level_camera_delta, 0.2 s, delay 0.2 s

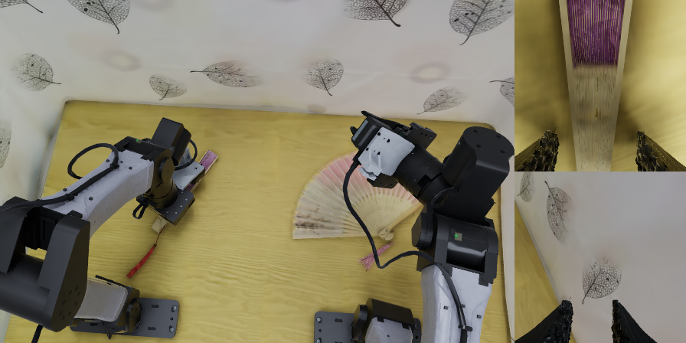R 162 583 298, -52 31 79, 51 -63 58, 28. L -179 861 244, -1 100 -4, 84 -1 -55, 51. Camera 876, 0 93 36, 100 0 0

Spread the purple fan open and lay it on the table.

R500500500500500500499 L503501509504501499499
